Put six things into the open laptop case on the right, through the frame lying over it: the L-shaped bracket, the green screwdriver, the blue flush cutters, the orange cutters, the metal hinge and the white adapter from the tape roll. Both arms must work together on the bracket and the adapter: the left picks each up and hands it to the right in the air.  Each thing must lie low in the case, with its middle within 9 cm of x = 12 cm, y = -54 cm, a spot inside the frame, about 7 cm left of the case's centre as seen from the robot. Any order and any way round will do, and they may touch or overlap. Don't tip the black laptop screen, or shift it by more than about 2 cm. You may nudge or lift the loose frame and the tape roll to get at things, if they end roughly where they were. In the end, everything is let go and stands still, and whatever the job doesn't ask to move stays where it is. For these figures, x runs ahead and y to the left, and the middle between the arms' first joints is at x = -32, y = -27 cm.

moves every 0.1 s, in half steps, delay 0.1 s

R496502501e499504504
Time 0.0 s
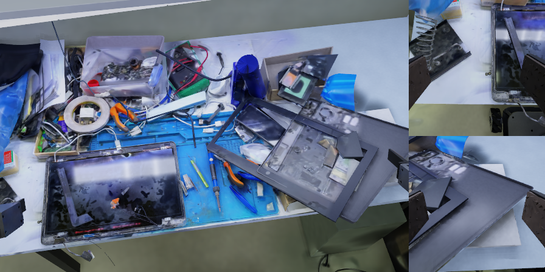C560 R616691353492563577599500511078e633667207 L395693321491583554599500515078e405683206

R479510507497500506500e494512513 L504496503
R460520514494500511500e488526531 L504496503
R438528522492498515500e482536544 L502498502
R417534527490496517500e475544559 L502498502
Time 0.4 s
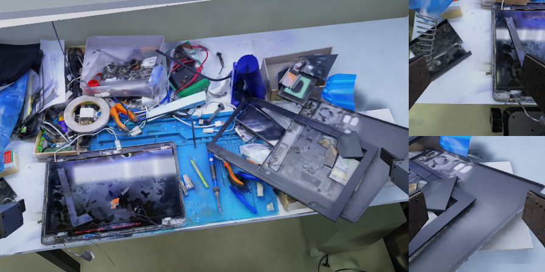C560 R609695356487565575599506511078e630671212 L394693321491583554599500515078e405683206

R395534530487496518500e468548570 L502496502
R372530530485494520500e460550583
R352524532483490520500e452550596
R337516527481488518500e443544603
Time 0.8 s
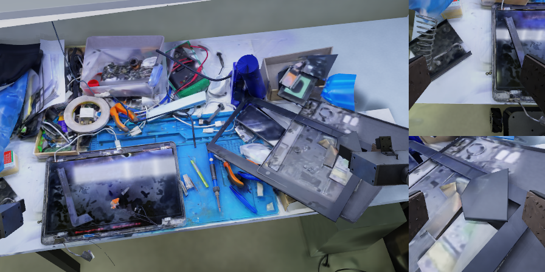C560 R584703362475571566597522513078e622681229 L395693321491583554599500516078e405683206

R321504521482486514500e436538612
R315490510482486510500e430526611
R314480498483484506500e421514612
R316464488486484500500e418504612
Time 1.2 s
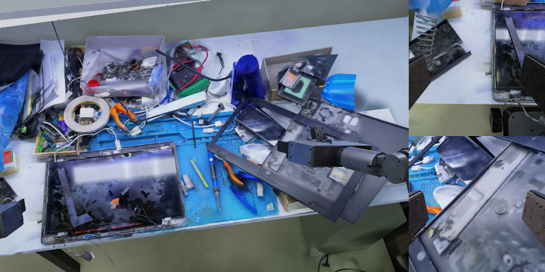C560 R546703364464578552593531518078e608686251 L395693321491583554599500515078e405683206

R328454476489484492500e414492607
R341442469493486489500e413480603
R360438464498490486500e414472591
R376434462503490482500e416464581
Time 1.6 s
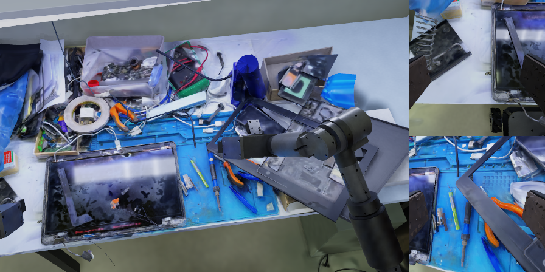C560 R513693357466584543594526524078e590683272 L395693321491583554599500515078e405683206

R394430461507494481500e421458572
R415430460510498483500e427456558
R433436462512500484500e437458546
R446438466514502484500e442458538
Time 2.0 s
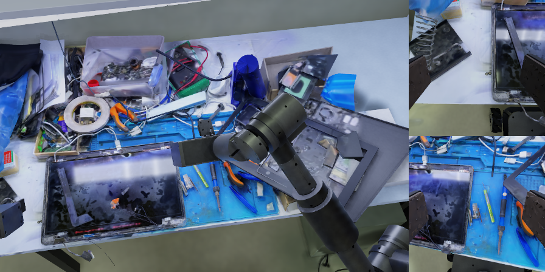C560 R494680349477585547596511527078e575675285 L395693321491583554599500515078e405683206

R462446470514504488500e452462527
R471454478514504490500e463468521
R480468483509502493500e474476514
R487480490507502497500e485486508
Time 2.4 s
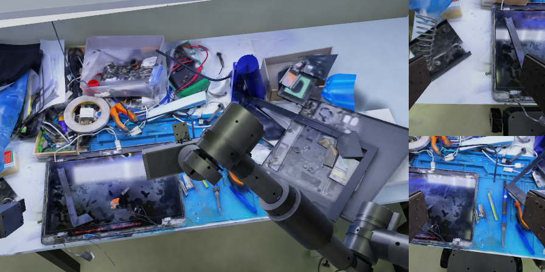C560 R488671344485583554597501525078e567669290 L395693321491583554599500515078e405683206

R495492495e493494503
hold
hold
hold
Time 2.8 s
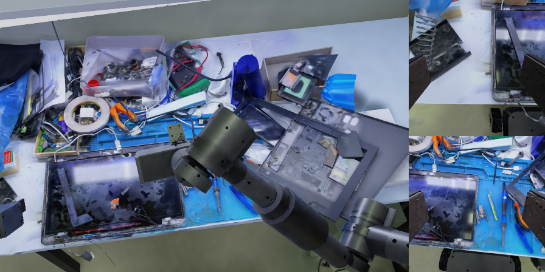C560 R488670343486582556597500524078e565667290 L395693321491583554599500515078e405683207

hold
L505508505498500498500e499502508
L518530517493500495500e492508527
L532552533485498490500e484512556
L542568544478498487500e480516584
L549576553471496488500e477514604
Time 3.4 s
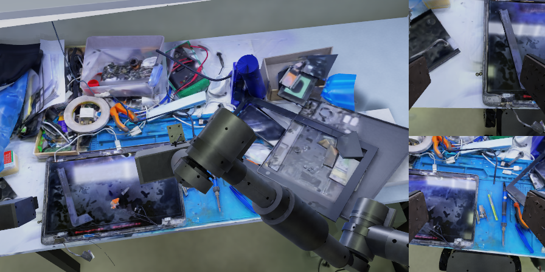C560 R488670343486582556597500524078e565667290 L401704326497589545598494517078e402685217

L546572557469492488500e477508618
L542560557467490489500e481500622
L537548556467488493500e484492627
L529532555468486496500e489484624
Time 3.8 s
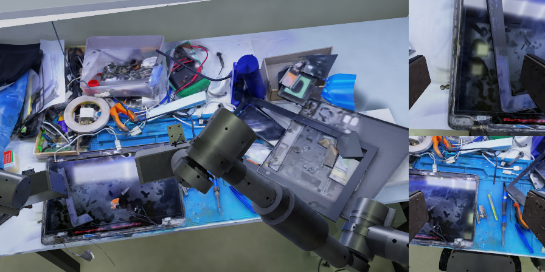C560 R488670343486582556597500524078e565667290 L410718337502598521596492528078e398685241

L520516545472486498500e493478608
L513506536476486499500e495476590
L508500527482488499500e496478568
L503498519490494501500e498486540
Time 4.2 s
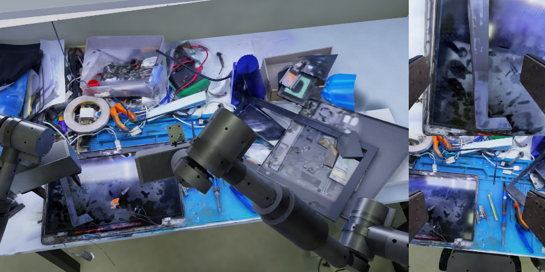C560 R488670343486582556597500524078e565667290 L413721345502600502592497539078e397682260

L503496508e500494514
hold
hold
hold
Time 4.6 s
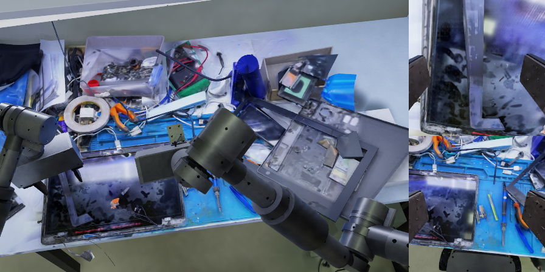C560 R488670343486582556597500524078e565667290 L413721346502600501592498540078e397680264

hold
L498502500500500500460
L500504500500500500460
L500506500500498500470
L500506500500498500486
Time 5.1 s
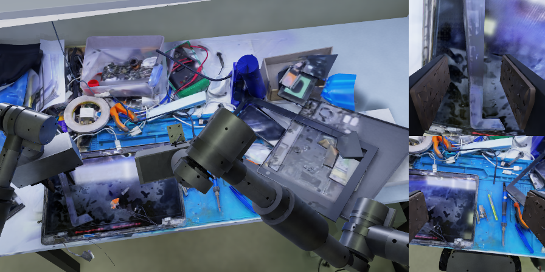C560 R488670343486582556597500524078e565667290 L413721346502600500592498540034e397680264

L500506500500500500494
L500506500
L500506498
L500506498
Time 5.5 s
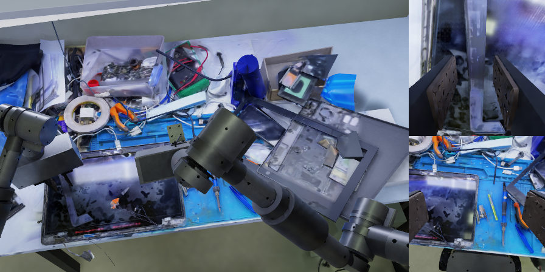C560 R488670343486582556597500524078e565667290 L413722346502600500591498541029e397680263

L500506500500498500500
L500504500
L500504500
L500506500
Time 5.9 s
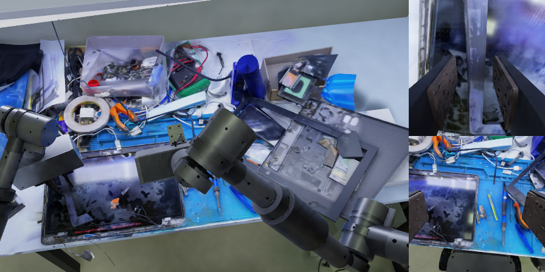C560 R488670343486582556597500524078e565667290 L413723346502600501591498541029e397681263

L500506500500498500500
L500506498
L500506498
L498506500
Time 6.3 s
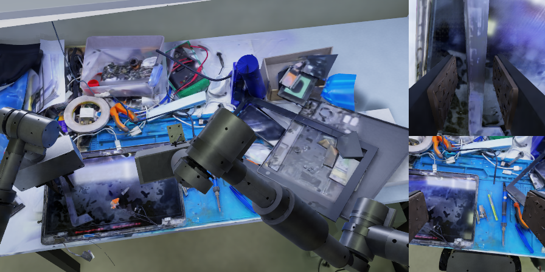C560 R488670343486582556597500524078e565667290 L413724345502600501591498542029e397681262

L498504500
L500504500
L500506500
L500506500
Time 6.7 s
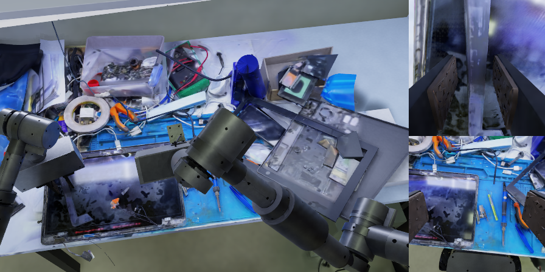C560 R488670343486582556597500524078e565667290 L413725346502600501591498542029e397681262

L500506500
L500504500
L500504500
L500506500
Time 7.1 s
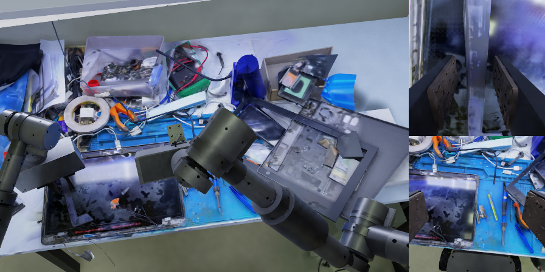C560 R488670343486582556597500524078e565667290 L413726346502600501591498542029e397681262

L498506500
L498506500
L500506500
L500500500
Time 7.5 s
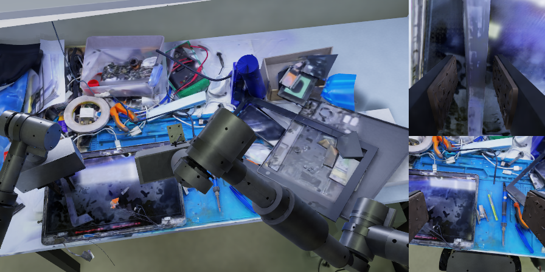C560 R488670343486582556597500524078e565667290 L413726346502600501591498542029e397681261

L500500500
hold
L500500500
L500498498
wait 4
L500502500
hold
L498502500500500500481
L498502500500500500481
L500500500500498500493
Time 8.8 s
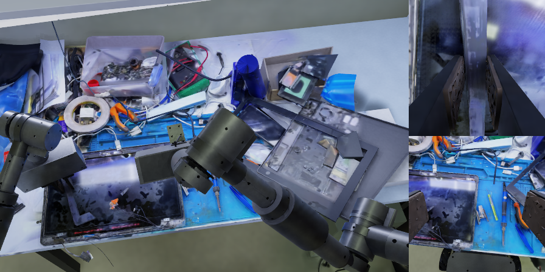C560 R488670343486582556597500524078e565667290 L414727346502600501591498542016e397681261

L500498500500500500494
L500500498500500500494
L500500500500500500494
L508484501500500500504
L516468502
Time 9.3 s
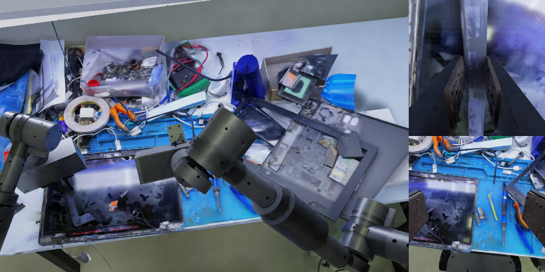C560 R488670343486582556597500524078e565667290 L413726345502600500590499543016e399681263

L549454511498504500500
L578446519498506500500
L590442523498508500500
L589440525498508500500
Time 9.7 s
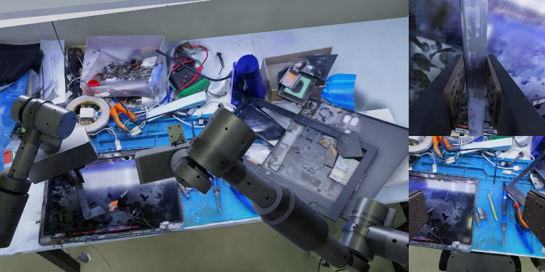C560 R488670343486582556597500524078e565667290 L427715348502600499592499540016e405678271

L591440525498508500500
L592440523498508500500
L590440523498508498500
L589440525498508498500
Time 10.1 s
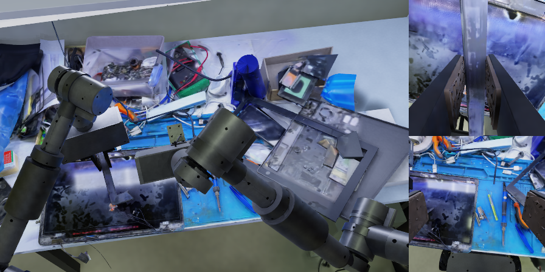C560 R488670343486582556597500524078e565667290 L446703353502600496594499535016e416672284

L589440525498508500500
L590438523498510500500
L592438523498510500500
L590440523498508500500
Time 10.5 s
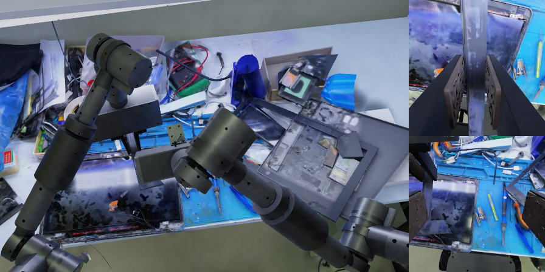C560 R488670343486582556597500524078e565667290 L465691358502600494596500529016e427663295

L590438523498508498500
L592438523498508498500
L553462514
L514486504
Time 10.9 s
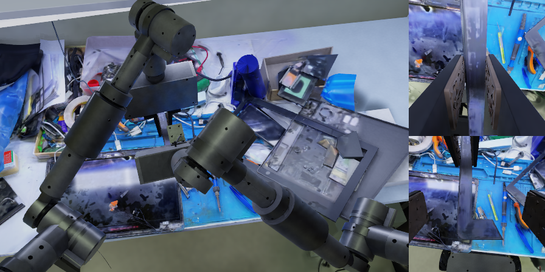C560 R488670343486582556597500524078e565667290 L482680362503600492597499524016e437653303

hold
hold
hold
R497508506500500500460
R496512512498498500460
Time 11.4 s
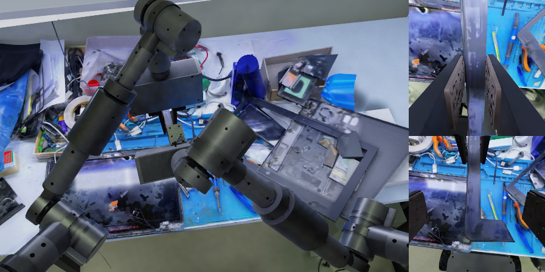C560 R487670343487582556597500524060e565667291 L482680362503600492597499524016e438652304

R496512512498498500473
R497512510500500500490e511498524
R497512510500500500495e510496526
R499510510
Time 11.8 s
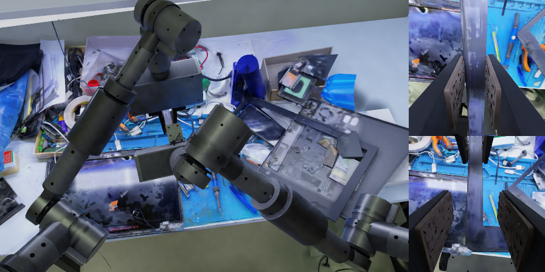C560 R487673345486583555597500524034e566667293 L482680362503600492597499524016e438652304

R497508506
R497506506 Le489494507
R499506506 Le487494508
R499508504e508498515
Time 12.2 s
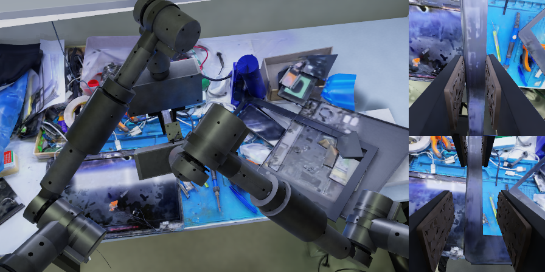C560 R486674347486582555597500524034e567667294 L481680361502600491597500524016e437651304

R499508504e508496517
R499506506
R499506504
R500504502
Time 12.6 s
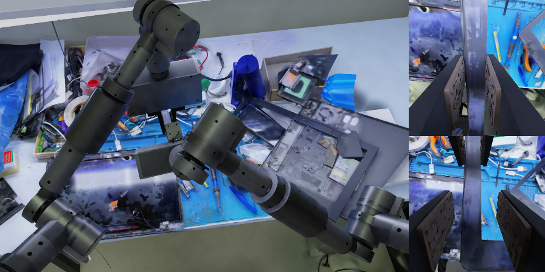C560 R486676348486582555597500524034e568667296 L482680361502600491597500524016e436651304

R500504502
R499504504
R499504504
R500506502
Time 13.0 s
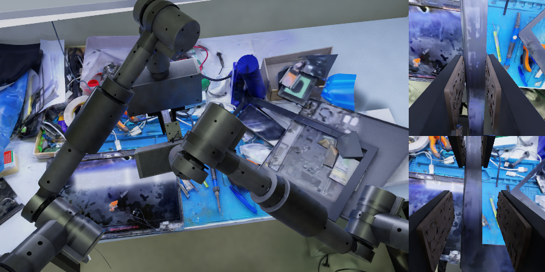C560 R486677348486582555597500524034e569667296 L482680361502600491597500524016e436651305

R500506502 Le489494507
R500504502e503496510 Le489494507
R500504502e502496512
R499504504
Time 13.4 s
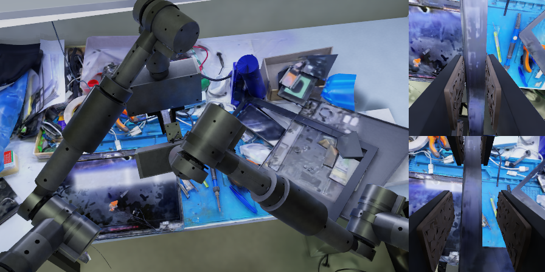C560 R486678349486582555597500524034e569667297 L481680362502600491597500524016e435651305

R499504504
R500504502
R500502502500500500467
R500502500500500500467
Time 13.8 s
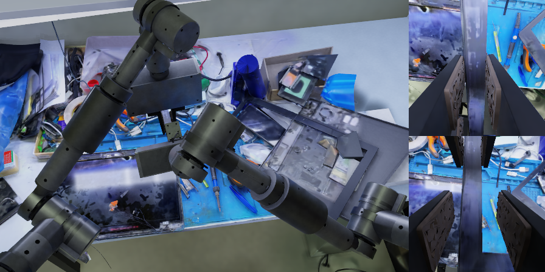C560 R485678349486582555597500525016e570667297 L482680362503600491597499525016e435651305

R500500500500500500486
R500500500500500500486
R500500500500500500486
L500500500500500500540
L500500500500500500540
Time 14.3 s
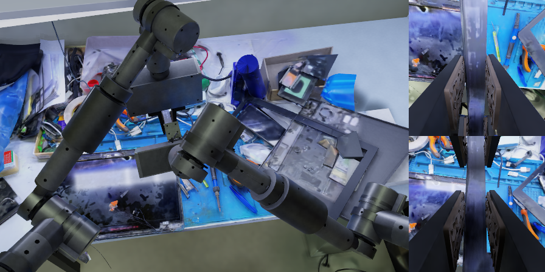C560 R485678349486582555597500525015e570667297 L482680362503600491597499524033e435651305

L500500500500500500532
L500500500500500500511
hold
hold
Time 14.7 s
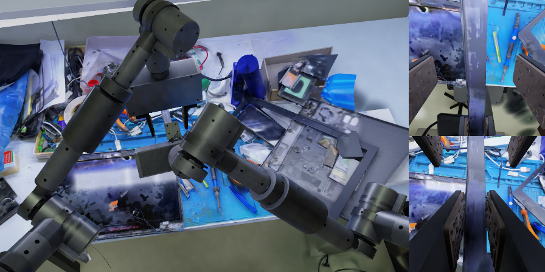C560 R485678349486582555597500525015e570668297 L482680362503600491597500524065e435651305

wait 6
R504504501e503502496
R514512502496498501490e512514488
R529524506491498505490e526528473
R547534511491498507490e538540459
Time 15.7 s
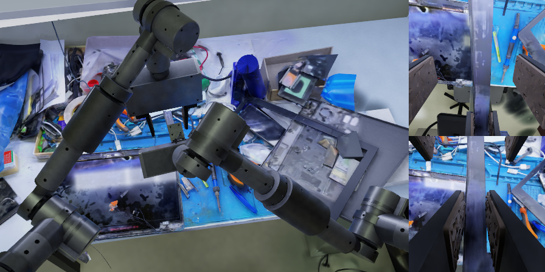C560 R488681350484584552597502526015e573671294 L482680362503600491597500524065e435651305

R567542514491498509490e550546446
R586550518489500508490e558550432
R608554521491502507490e562548418
R628556520495506505490e566544408
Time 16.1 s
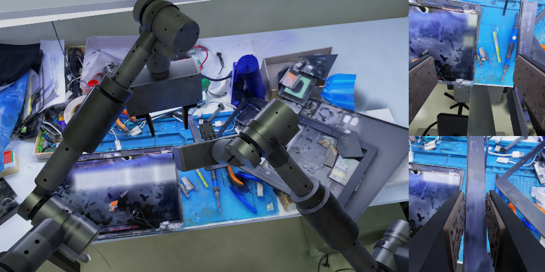C560 R506690354478586546596510527015e584680280 L482680362503600491597500524065e435651305

R647556519497510504490e567536400
R660554513498512500490e561526396
R667548506501512494490e555516397
R664540497503512490490e550506402
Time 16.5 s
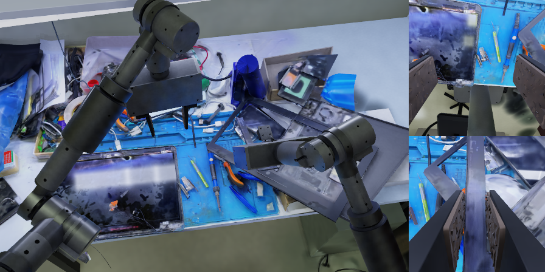C560 R538700357481585549597510521015e596686260 L482680362503600491597500524065e435651305

R650528493504510488490e542500415
R627520488504508488490e532496430
R597514485501508490490e522494445
R556508490501504494490e510496469
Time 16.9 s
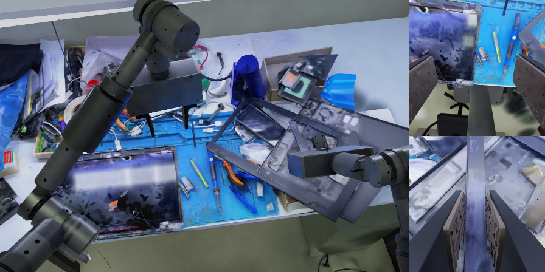C560 R566704355492585552599501514015e604686246 L482680362503600491597500524065e435651305

R521504497e506498487
R504502499
hold
hold
